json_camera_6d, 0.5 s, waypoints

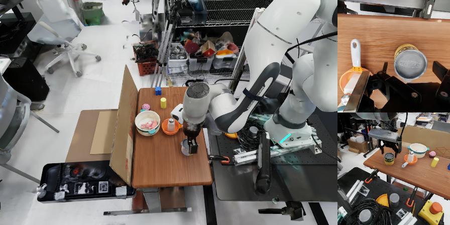R 93 142 869, 0 62 78, 12 77 -62, 88. Camera 824, 0 -63 -78
{"arm": {"position": [0.093, 0.142, 0.869], "rotation": [0.992, -0.097, 0.077, 0.123, 0.775, -0.620], "gripper": 0.088}}

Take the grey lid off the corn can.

{"arm": {"position": [0.093, 0.143, 0.868], "rotation": [0.992, -0.100, 0.078, 0.127, 0.775, -0.619], "gripper": 0.048}}
